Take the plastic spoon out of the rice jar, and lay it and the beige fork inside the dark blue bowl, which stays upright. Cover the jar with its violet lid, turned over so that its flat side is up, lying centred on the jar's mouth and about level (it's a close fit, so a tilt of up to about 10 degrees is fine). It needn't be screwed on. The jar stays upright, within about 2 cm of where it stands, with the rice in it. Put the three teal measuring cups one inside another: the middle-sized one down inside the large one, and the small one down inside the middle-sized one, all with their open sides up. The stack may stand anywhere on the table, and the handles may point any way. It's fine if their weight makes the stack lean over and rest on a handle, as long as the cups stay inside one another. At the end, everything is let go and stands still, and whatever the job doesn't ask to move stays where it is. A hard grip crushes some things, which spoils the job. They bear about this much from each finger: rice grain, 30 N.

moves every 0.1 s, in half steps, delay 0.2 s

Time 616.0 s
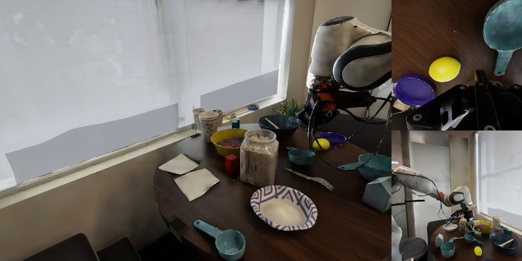C523 R595583415508597523401505511000e662492307

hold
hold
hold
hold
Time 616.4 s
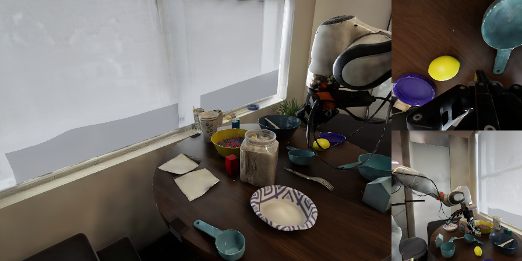C523 R595582415508597523401505512000e662492307

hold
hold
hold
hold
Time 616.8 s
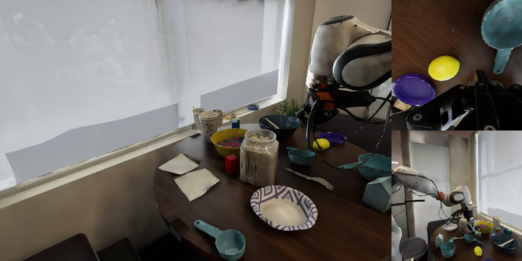C523 R595582415508597524401505512000e662492307

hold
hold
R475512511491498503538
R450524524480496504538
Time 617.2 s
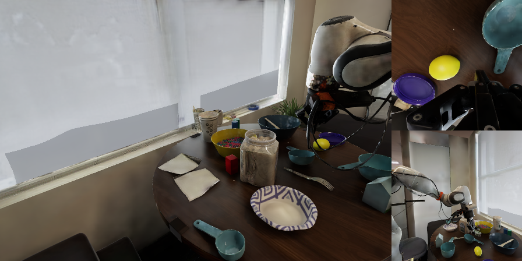C523 R595582415508597524401505512000e662492308

R441526527475494507535
R427536531471492505526
R419540529467492506517
R412540525465490506508
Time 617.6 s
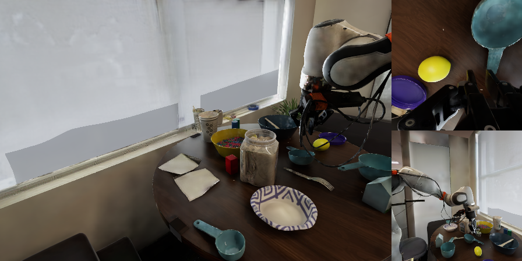C523 R590585418506598519401504511025e657492313

R445546514465490506500
R477546505468490507500
R505544497470490507500
R515532492474492509500
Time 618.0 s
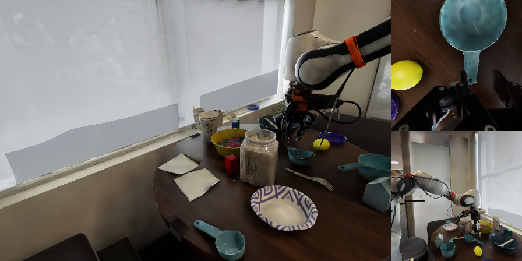C523 R581592421504600506400503508038e647495323

R516520490479494508500
R507514490483494507500
R500512487486496506500
R495512488487496506500
